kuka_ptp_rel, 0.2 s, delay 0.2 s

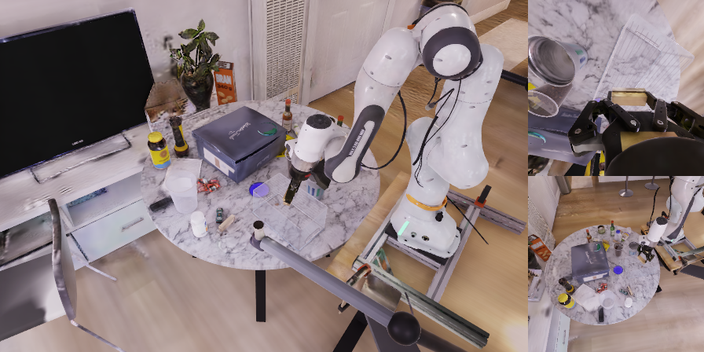R joints 60 2 -35 -161 -9 175 16, 378 178 146, 18 5 -98, -30 95 -1, 75. Camera -80 898 1074, 45 -55 -70, -78 -63 0

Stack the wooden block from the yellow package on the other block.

PTP_REL {A1 0.05, A2 -0.03, A3 -0.11, A4 -0.05, A5 0.01, A6 0.03, A7 -0.07}
GRIP(35.2)
